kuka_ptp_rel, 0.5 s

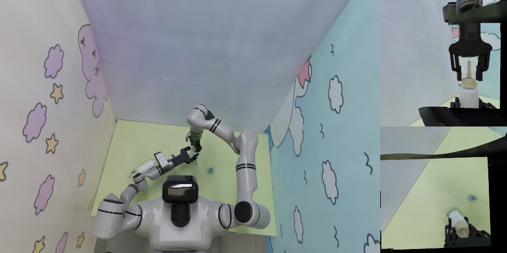R joints 85 91 -123 -60 -99 -98 -65, 369 -67 220, 0 0 -100, -86 -50 0, 37. L joints -16 -123 118 44 -152 -52 145, 370 -66 154, 50 -87 0, -87 -50 -1, 42. Camera -95 -13 1316, 47 -2 -88, -1 -100 2

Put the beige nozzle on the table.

R: PTP_REL {A1 1.08, A2 -1.00, A3 0.67, A4 0.07, A5 0.83, A6 -1.40, A7 0.01}
R: GRIP(35.7)
L: PTP_REL {A1 -0.11, A2 -0.07, A3 -0.07, A4 -0.20, A5 -0.08, A6 -0.17, A7 0.07}
L: GRIP(0.0)
